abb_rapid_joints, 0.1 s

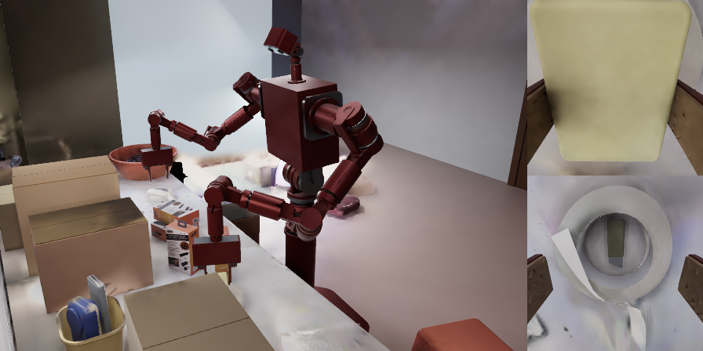R joints 139 -57 -76 -67 14 117 63, 445 -597 99, 0 0 -100, -100 -1 0, 74. L joints 32 77 -43 -71 -44 103 69, 502 350 85, 0 0 -100, -95 31 0, 60. Base. Head 0 60. Camera 927 1547 889, -41 -84 -34, -90 44 0
T_ROB_R: MoveAbsJ [138.5,-57.5,-75.9,-67.1,14.3,116.8,63.1], vmax, fine, tool0;
T_ROB_R: g_MoveTo 74.0;
T_ROB_L: MoveAbsJ [31.9,77.2,-42.6,-71.4,-44.0,103.1,69.2], vmax, fine, tool0;
T_ROB_L: g_MoveTo 59.8;
Set_base [0.0,0.0,0.0];
Set_head [0.0,59.9];

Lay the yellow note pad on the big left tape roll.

T_ROB_R: g_MoveTo 73.7;
T_ROB_L: MoveAbsJ [32.0,77.2,-42.5,-71.0,-44.0,102.5,69.4], vmax, fine, tool0;
T_ROB_L: g_MoveTo 49.3;
Set_base [-0.1,0.0,0.0];
Set_head [0.0,59.8];
